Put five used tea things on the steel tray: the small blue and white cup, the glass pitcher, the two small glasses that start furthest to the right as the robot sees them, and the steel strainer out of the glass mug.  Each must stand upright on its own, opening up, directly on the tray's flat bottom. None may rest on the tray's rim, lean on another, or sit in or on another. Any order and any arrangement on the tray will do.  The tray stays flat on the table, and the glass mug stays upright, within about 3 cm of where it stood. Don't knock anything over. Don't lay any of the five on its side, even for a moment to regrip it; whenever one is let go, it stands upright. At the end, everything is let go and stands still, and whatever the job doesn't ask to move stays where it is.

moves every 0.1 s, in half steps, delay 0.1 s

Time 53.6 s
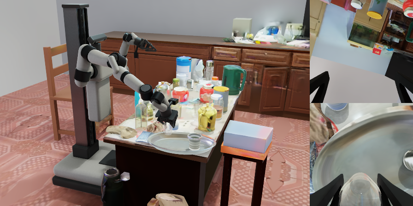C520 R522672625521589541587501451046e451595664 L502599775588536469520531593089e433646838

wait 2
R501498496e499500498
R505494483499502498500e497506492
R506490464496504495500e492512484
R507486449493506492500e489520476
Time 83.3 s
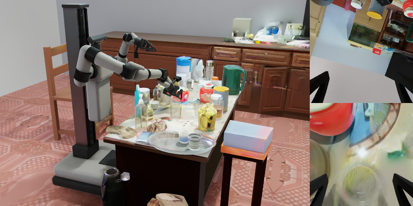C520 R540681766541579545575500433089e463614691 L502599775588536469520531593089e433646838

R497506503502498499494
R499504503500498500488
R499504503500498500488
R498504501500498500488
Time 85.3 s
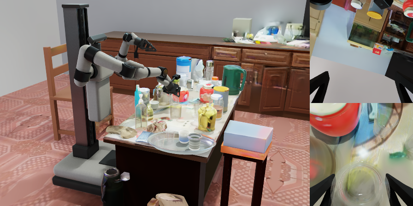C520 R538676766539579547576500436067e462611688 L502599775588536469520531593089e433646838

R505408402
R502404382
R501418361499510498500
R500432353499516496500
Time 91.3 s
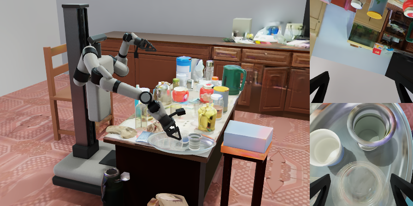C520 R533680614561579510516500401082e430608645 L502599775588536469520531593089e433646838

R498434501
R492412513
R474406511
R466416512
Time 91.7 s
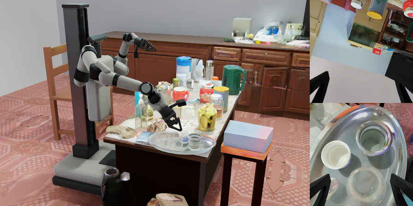C520 R533667617561579512518501402082e427602645 L502599775588536469520531593089e433646838

R463430509
R470456505498504501508
R477472500498504501508
R486490497498502501505
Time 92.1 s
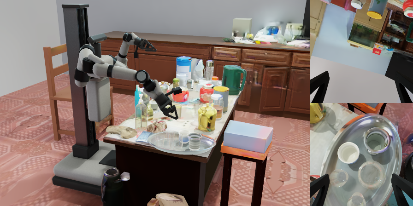C520 R528654620561578511517500402087e420595644 L502599775588536469520531593089e433646838

R490500497
R494502496
R494502496
R495502498
R495502498
R497500497
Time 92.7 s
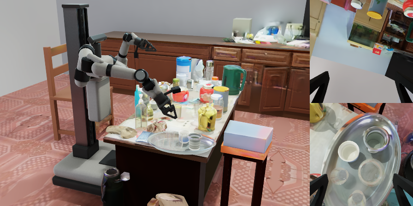C520 R527654620561579511517500401089e419594644 L502599775588536469520531593089e433646838

hold
hold
hold
hold
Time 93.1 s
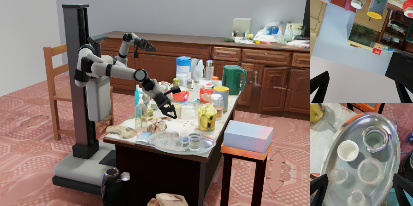C520 R526653619561579510517500401089e419594644 L502599775588536469520531593089e433646838

hold
hold
hold
hold
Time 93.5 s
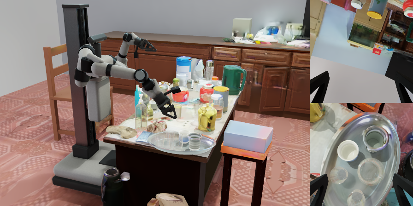C520 R526653619561579510517500401089e419594644 L502599775588536469520531593089e433646838

hold
hold
hold
hold
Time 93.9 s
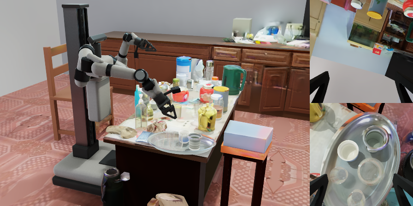C520 R526653619561579510517500401089e419594644 L502599775588536469520531593089e433646838

done
